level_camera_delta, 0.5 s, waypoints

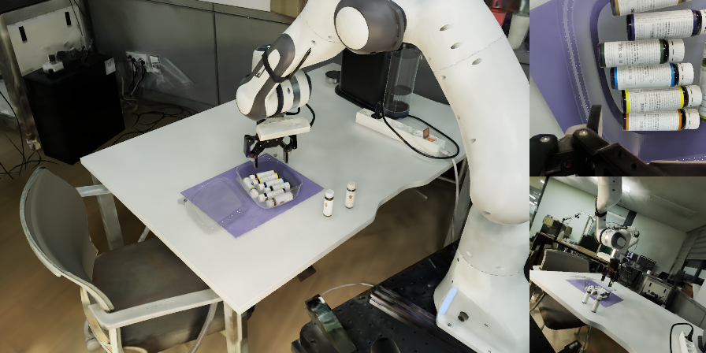R 19 758 1134, 2 100 2, -96 2 -30, 85. Camera 836, 0 58 82, 100 0 0

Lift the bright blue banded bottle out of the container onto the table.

R506509488498490502501
